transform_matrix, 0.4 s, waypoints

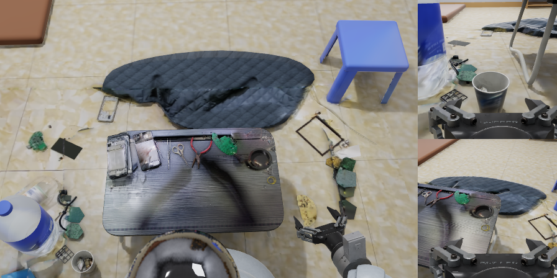R 296 -335 450, 78 20 -59, 25 -97 0, 102. L 186 420 92, 91 -3 -41, -4 -100 0, 102. Camera -40 -24 1542, 47 -2 -88, -4 -100 0
right matrix: 0.572 0.251 0.781 0.296 0.146 -0.968 0.204 -0.335 0.807 -0.002 -0.590 0.450; gripper: 0.102
left matrix: 0.412 -0.037 0.910 0.186 -0.014 -0.999 -0.034 0.420 0.911 0.001 -0.412 0.092; gripper: 0.102

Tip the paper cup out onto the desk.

left matrix: 0.415 -0.038 0.909 0.197 -0.014 -0.999 -0.035 0.422 0.910 0.002 -0.415 0.086
